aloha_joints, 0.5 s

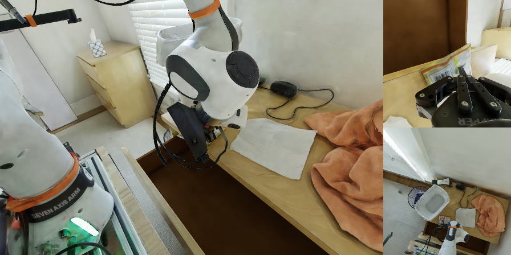R joints -3 14 -8 -149 67 135 -67, 383 33 25, 5 62 -78, 8 78 62, 0. Camera 120 -385 423, 40 68 -61, 79 -60 -15
[-0.046, 0.242, -0.145, -2.603, 1.162, 2.359, -1.164, 0.00]

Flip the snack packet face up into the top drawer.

[-0.039, 0.209, -0.142, -2.684, 1.177, 2.422, -1.225, 0.01]
